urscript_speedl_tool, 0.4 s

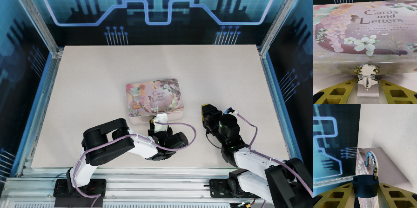R 188 842 463, -34 31 89, 14 95 -28, 23. L -4 915 450, -14 32 94, 99 2 15, 23. Camera 967, -1 86 50, 100 1 0

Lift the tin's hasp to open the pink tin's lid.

speedl(in_tool([0.000, 0.000, 0.000, 0.00, 0.00, 0.00]), a=5) # right
rq_move(255) # right
speedl(in_tool([0.004, 0.003, -0.007, 0.00, -0.40, 0.00]), a=5) # left
rq_move(195) # left
